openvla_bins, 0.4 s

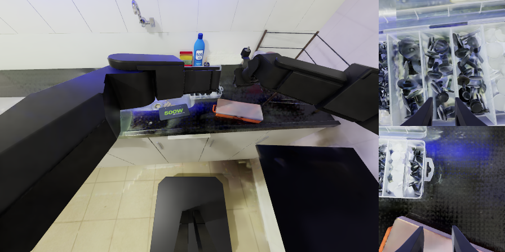R 227 -204 513, -10 -2 100, 99 -13 9, 23. L 82 -201 604, -1 0 100, 100 1 1, 19. Base. Camera 468, 1 -50 -87

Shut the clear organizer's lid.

128 128 128 128 128 128 62 131 131 120 124 129 131 49 128 128 128
